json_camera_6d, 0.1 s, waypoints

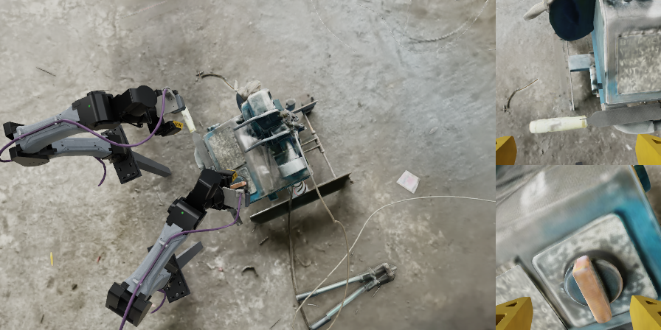R -42 66 1058, 57 -22 79, 2 97 25, 57. L -215 -155 998, 60 -12 79, 32 94 -11, 68. Camera 1962, 0 -12 -99
{"right": {"position": [-0.042, 0.066, 1.058], "rotation": [0.821, 0.128, -0.557, 0.020, 0.968, 0.251], "gripper": 0.057}, "left": {"position": [-0.215, -0.155, 0.998], "rotation": [0.730, -0.321, -0.603, 0.323, 0.940, -0.109], "gripper": 0.068}}

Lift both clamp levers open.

{"right": {"position": [-0.019, 0.065, 1.034], "rotation": [0.746, 0.330, -0.578, -0.025, 0.882, 0.471], "gripper": 0.064}, "left": {"position": [-0.181, -0.135, 0.989], "rotation": [0.505, -0.307, -0.807, 0.385, 0.916, -0.108], "gripper": 0.058}}
